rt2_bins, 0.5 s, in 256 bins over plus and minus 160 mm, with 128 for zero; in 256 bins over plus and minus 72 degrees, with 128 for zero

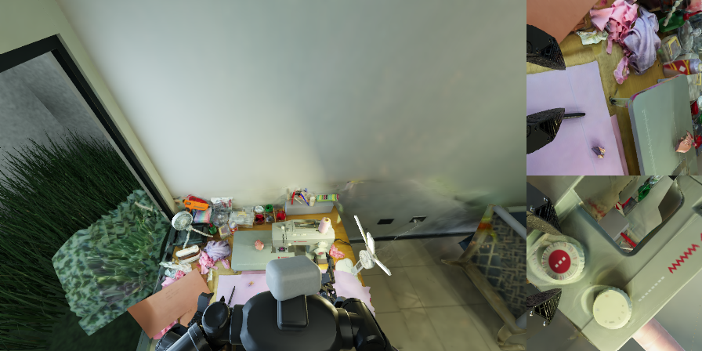R 398 -239 137, 100 4 0, 3 -71 71, 69. L 167 349 101, 70 -16 -69, -22 -97 -1, 50. Camera -86 61 1338, 68 4 -73, 4 -100 -2

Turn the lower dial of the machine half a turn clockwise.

0 132 129 128 128 128 128 151 128 128 128 128 128 128 116
